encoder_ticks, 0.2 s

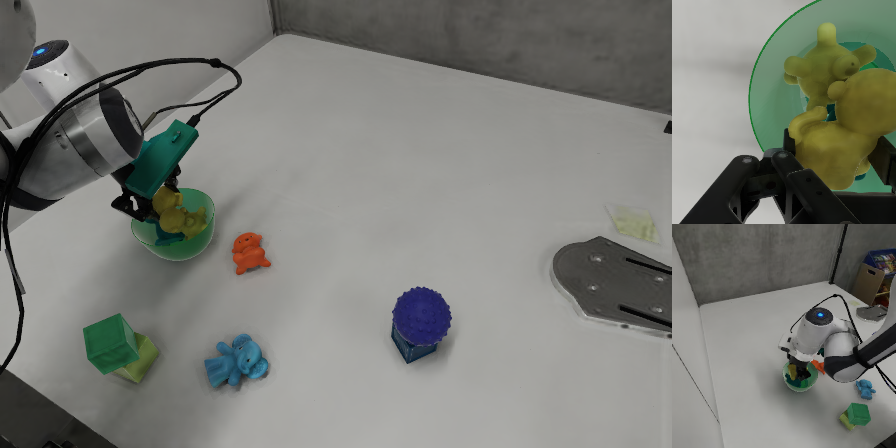R joints 11 49 13 -104 -41 159 -33, 610 284 90, 22 1 -98, -98 -1 -22, 56. Camera 235 -294 670, 59 34 -73, 46 -89 -4
2172,2603,2197,867,1577,3862,1674,56

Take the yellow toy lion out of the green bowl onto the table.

2149,2523,2233,808,1598,3823,1662,17
